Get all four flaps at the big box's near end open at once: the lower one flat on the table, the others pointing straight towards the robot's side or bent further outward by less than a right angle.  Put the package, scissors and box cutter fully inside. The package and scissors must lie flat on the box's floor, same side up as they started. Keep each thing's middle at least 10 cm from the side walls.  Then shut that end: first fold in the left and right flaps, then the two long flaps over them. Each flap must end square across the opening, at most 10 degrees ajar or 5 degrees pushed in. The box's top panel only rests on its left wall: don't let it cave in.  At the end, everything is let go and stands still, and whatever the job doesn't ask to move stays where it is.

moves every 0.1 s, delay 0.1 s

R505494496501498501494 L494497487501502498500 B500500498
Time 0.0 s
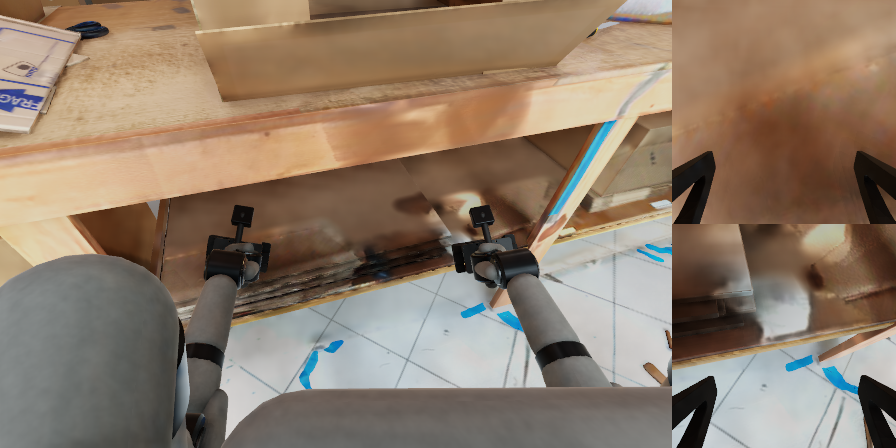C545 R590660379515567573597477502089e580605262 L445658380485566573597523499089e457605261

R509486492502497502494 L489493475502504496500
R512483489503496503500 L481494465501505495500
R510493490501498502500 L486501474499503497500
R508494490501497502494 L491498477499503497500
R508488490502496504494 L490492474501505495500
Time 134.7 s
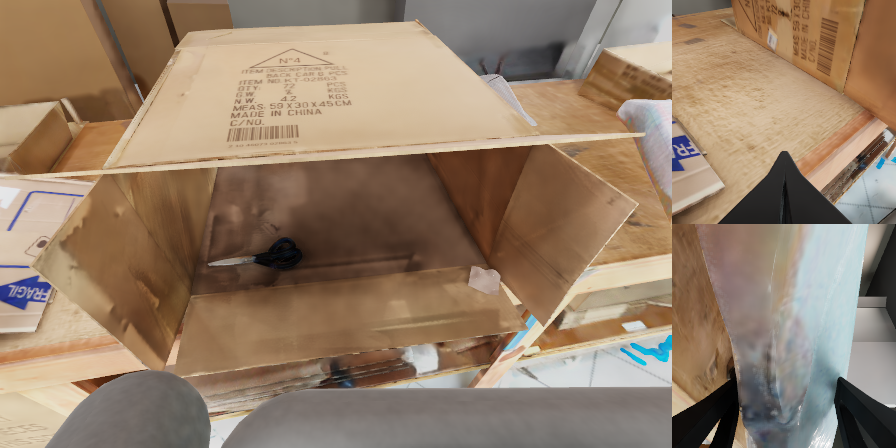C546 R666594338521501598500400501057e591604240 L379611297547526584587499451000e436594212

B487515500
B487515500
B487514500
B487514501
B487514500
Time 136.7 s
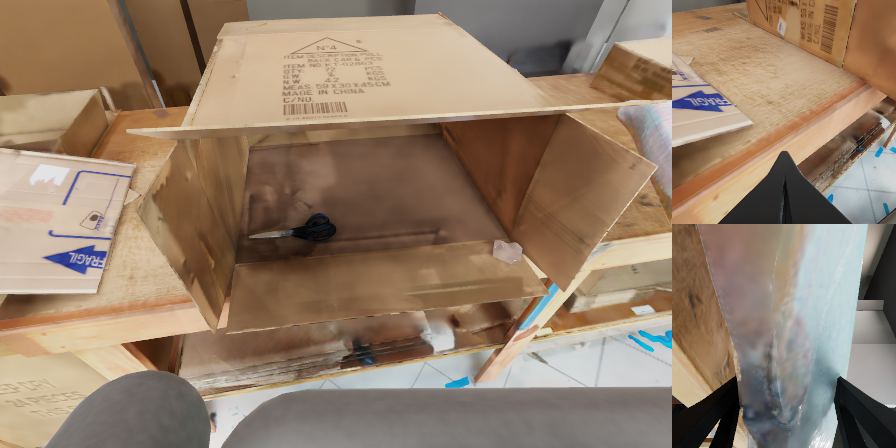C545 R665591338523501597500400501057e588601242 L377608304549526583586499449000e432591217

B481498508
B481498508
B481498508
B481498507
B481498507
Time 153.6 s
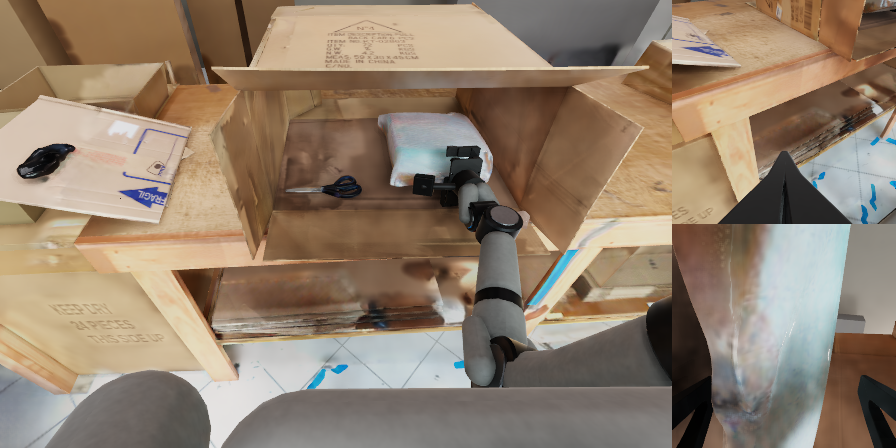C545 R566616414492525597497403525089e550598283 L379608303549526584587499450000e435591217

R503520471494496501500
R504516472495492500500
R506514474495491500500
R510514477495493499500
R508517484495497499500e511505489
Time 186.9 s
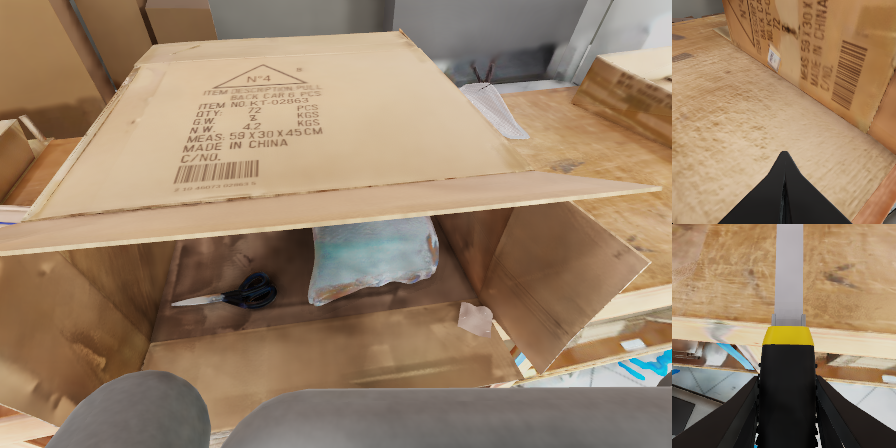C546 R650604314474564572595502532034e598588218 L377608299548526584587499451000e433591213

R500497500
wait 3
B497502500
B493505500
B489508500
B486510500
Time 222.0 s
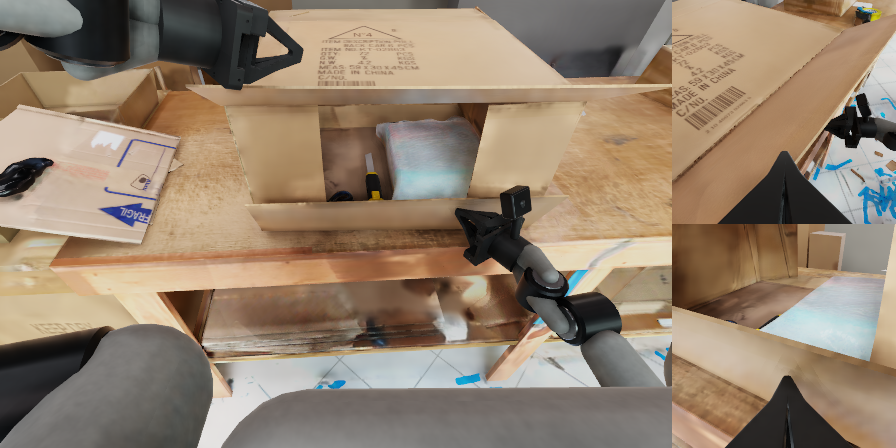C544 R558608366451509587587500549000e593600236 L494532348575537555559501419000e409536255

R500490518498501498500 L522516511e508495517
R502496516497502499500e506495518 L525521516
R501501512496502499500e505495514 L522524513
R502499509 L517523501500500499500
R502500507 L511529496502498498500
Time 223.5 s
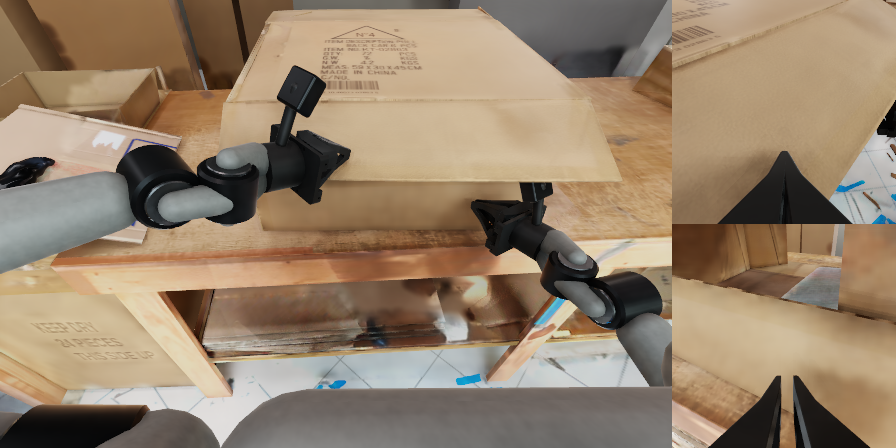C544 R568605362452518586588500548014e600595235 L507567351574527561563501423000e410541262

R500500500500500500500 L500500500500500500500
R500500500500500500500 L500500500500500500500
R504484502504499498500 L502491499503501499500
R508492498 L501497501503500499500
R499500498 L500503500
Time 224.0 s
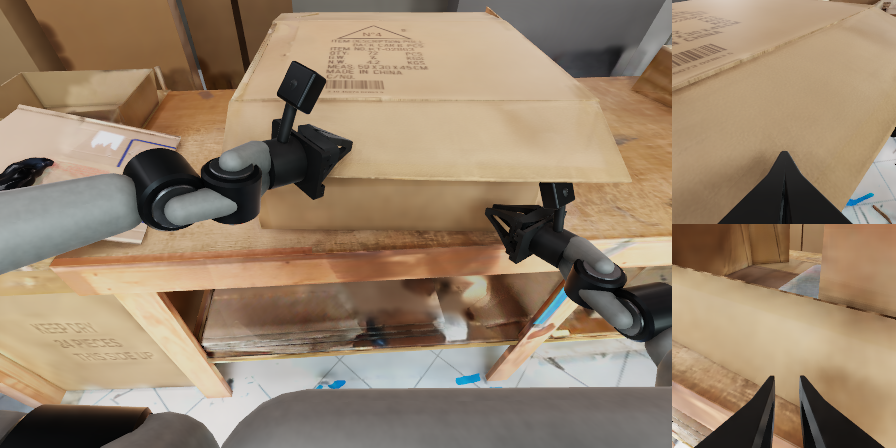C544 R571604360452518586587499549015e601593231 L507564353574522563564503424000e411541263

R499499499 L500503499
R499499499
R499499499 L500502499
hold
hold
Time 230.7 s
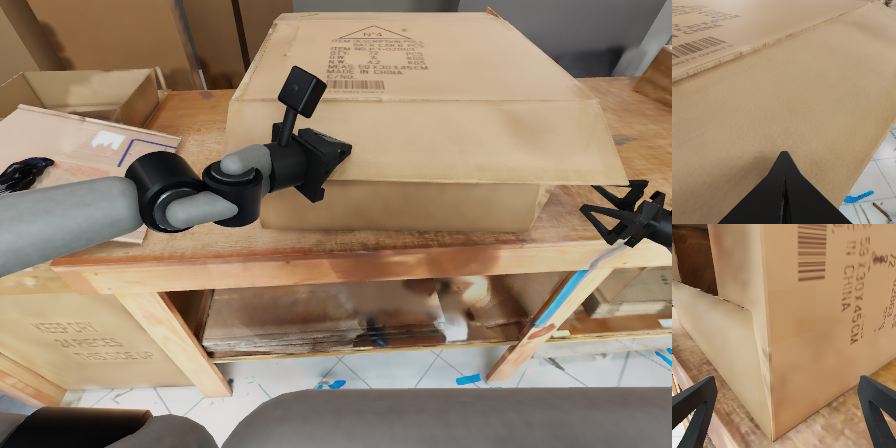C544 R618602369423492564564500577089e606583266 L507566353574523563565503424000e411542263

R504495503
R501497502
hold
hold
hold
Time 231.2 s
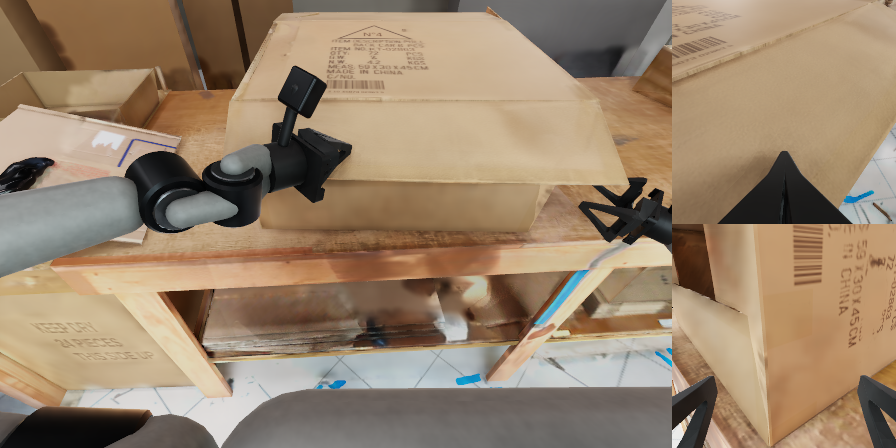C544 R619602370424492564564500577089e606581267 L507566353574523563565503424000e411542263

hold
hold
hold
L497512501498501499507
L495526501496502499507
L495535510497500497500
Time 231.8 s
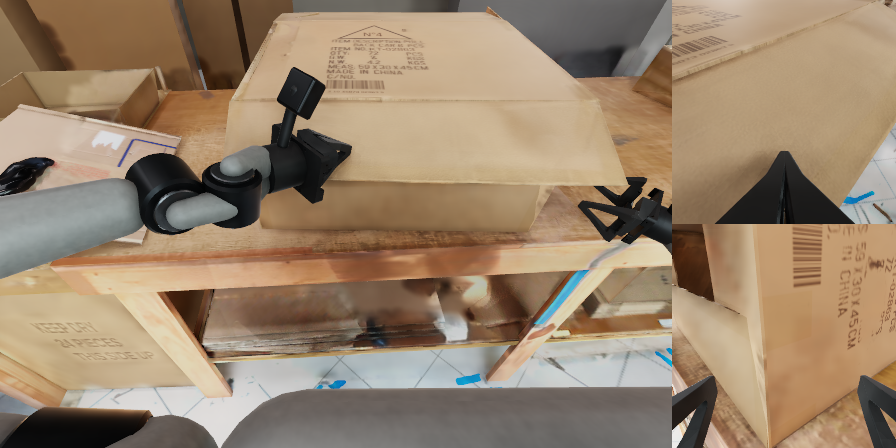C544 R619601370424491564565500576089e606581267 L506569354574523563564502423003e411542264

L499534517501498496496e507493526
L501524513502499497500e507487526
L504517516503499498500
L503510526507498496500
Re504494501 L501518521503498497500
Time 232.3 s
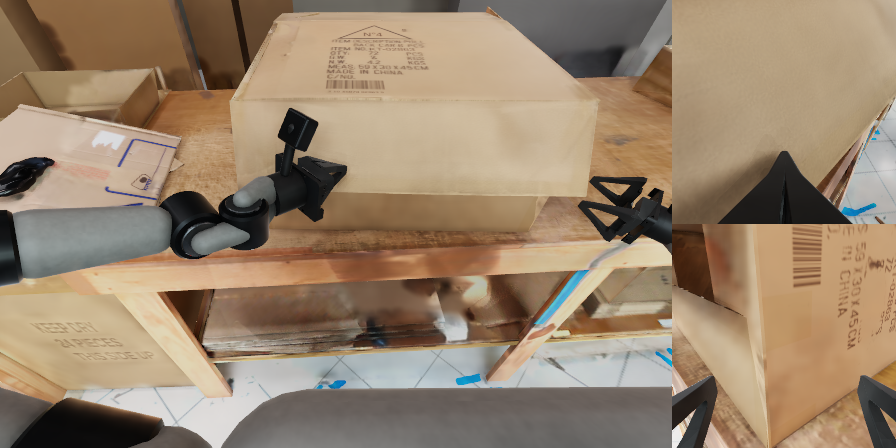C544 R619601370424491564565500576089e606581267 L505580364573514567567500426000e415540274

Re505493500 L504519516502499497506e516494528
R502499499 L503514521503499496500e521489534
R502498500 L501509524503498498500
L503504517503499498500
L502504511
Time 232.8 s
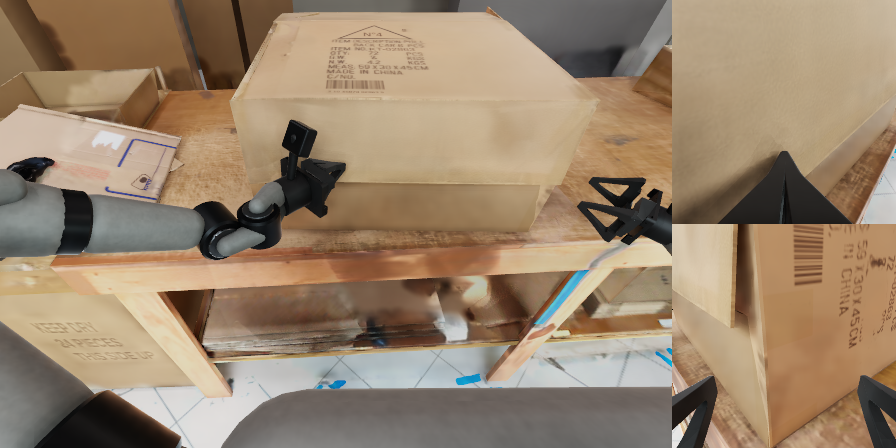C544 R618602370424491564564500577089e607580267 L506586373572506569569500428000e423538287

L502505509e514491516
L499504505e511488513
L500501500
L491495489
L479498478e489485489
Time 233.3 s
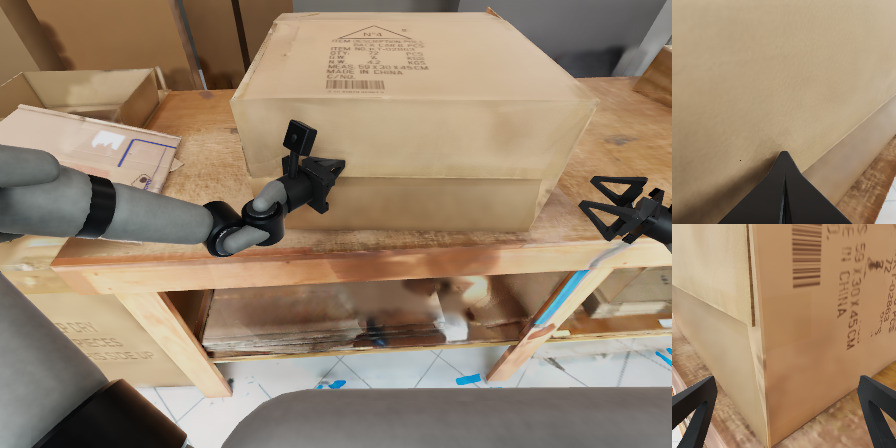C544 R619601370424491564565500576089e607580267 L505588375572506569570500428000e426535290

Re503494501 L479498481e492484492
Re504494501 L481492484502501499514
L479488481504502498513
R502497500 L479497486501500498510
R506497490 L480498486501501498524e489497486
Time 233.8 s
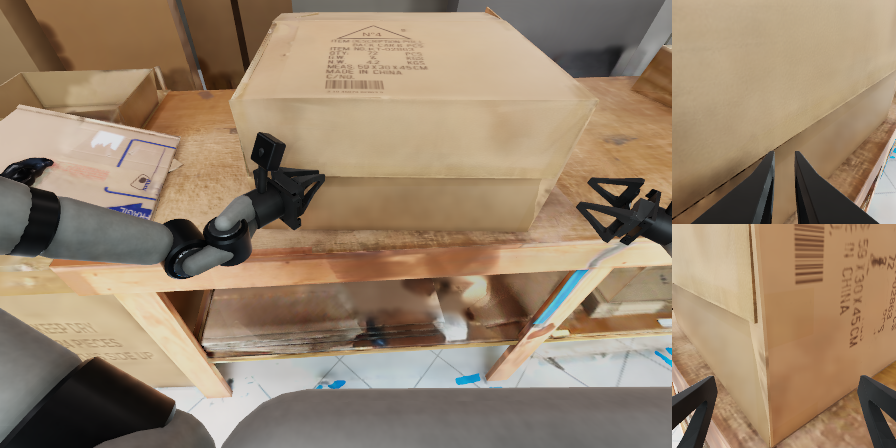C544 R618602370424491564564500577089e609579266 L492589365571506570570499429013e420531283

R510497481501501501500 L477495482503503498523e488496482
R509500483 L482497487501501498513
R506505484 L485494489502501498529
R505500485500500501500 L485495487502503498528
R507498484501501501500 L479497489502501498516
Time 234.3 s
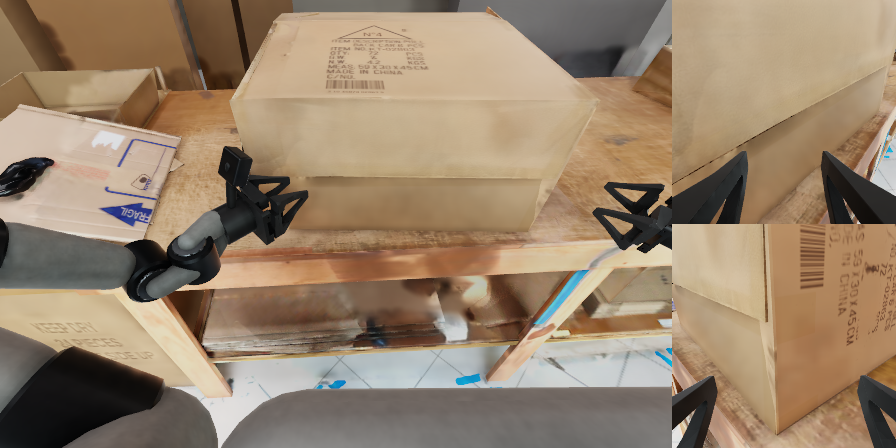C544 R623600363425489565566499575089e611579260 L482588358574502568568500426061e415530277

R503500490 L490496494
R501502492 L493495495502501499528
R502500492 L492496494502502499528
R503499492500500501500 L490498494501501499516
R501500493e506495492 L493498495
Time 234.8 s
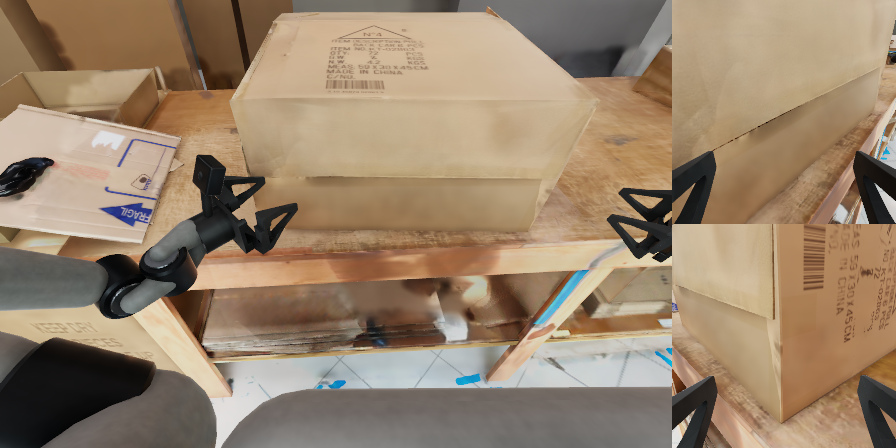C544 R626599359426489566567499574089e612580255 L477588354575501567567500425089e413530272

R500501493e505494493 L494496496
R499501494 L494497496501501499500
R499501495500500501500 L494498496
R500501494 L494498496
R501500496 L495498498501501500500
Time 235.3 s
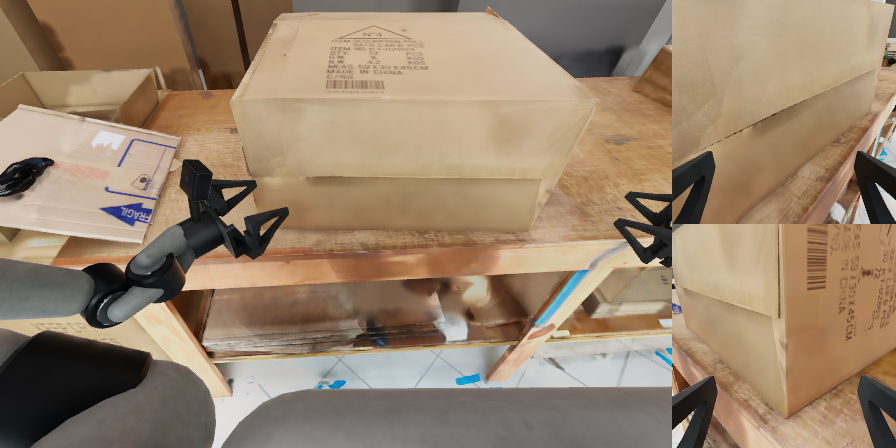C544 R626599356426488566567500574089e613579253 L474588352575500567567499425089e412529271

L499498500
hold
hold
hold
R498500500
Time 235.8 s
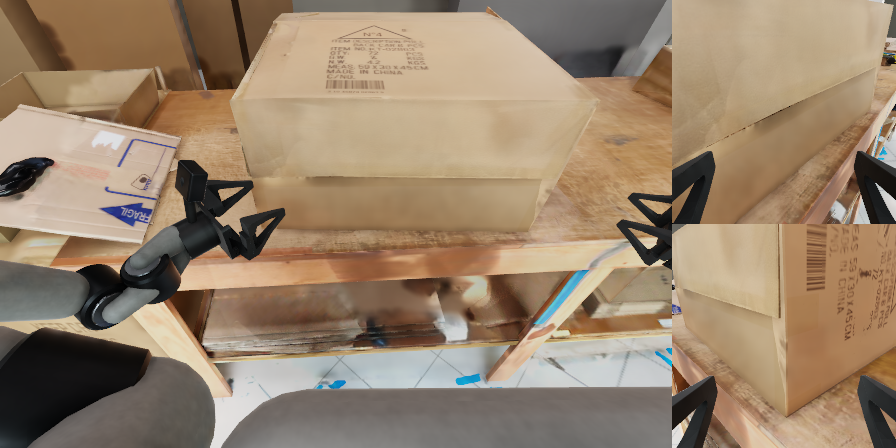C544 R627599356426488567567500574089e613579252 L473587352575499566566500425089e412529270

hold
hold
hold
hold
hold
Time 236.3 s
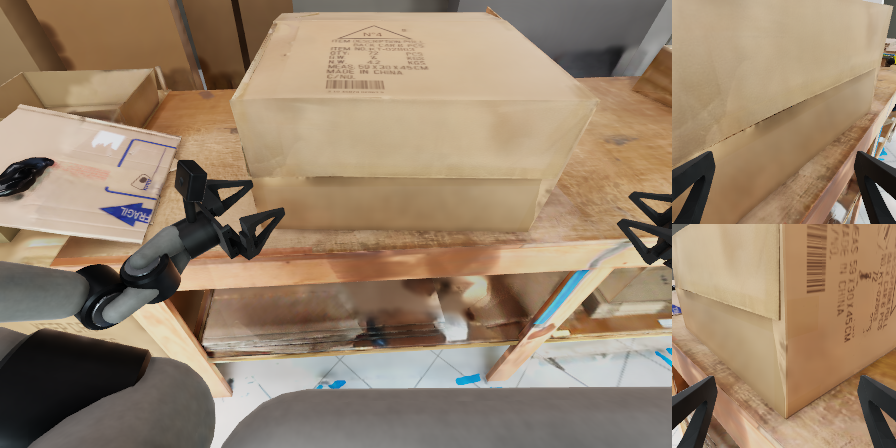C544 R627599356426487566567500574089e613579252 L473587353575499566566500425089e412529270

hold
hold
hold
hold
hold
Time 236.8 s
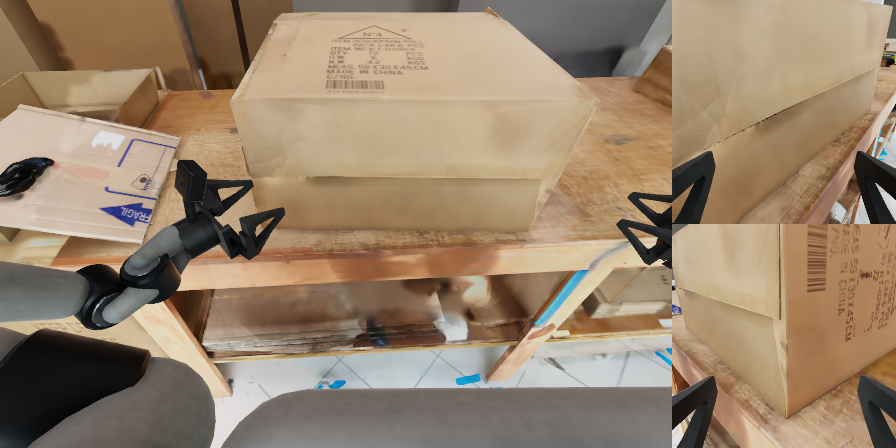C544 R626599356426487566567500574089e613579252 L473587353575499566566500425089e412529270

hold
hold
hold
hold
hold
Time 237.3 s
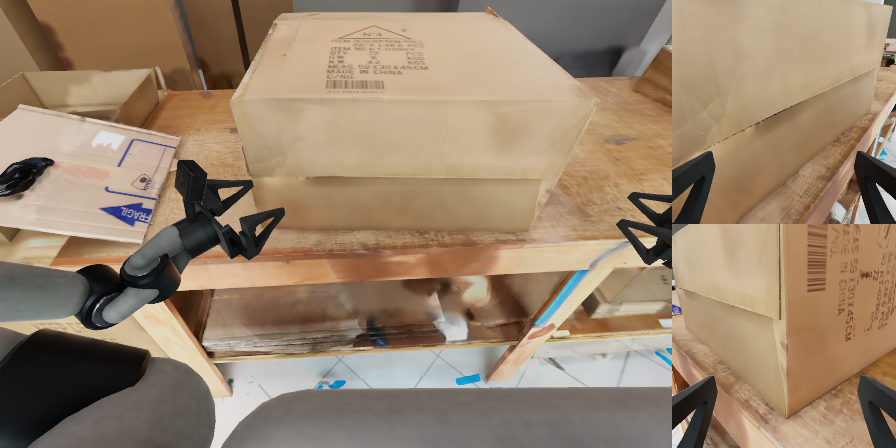C544 R626599356426487566567500574089e613579252 L473587353575499566566500425089e412529270

done
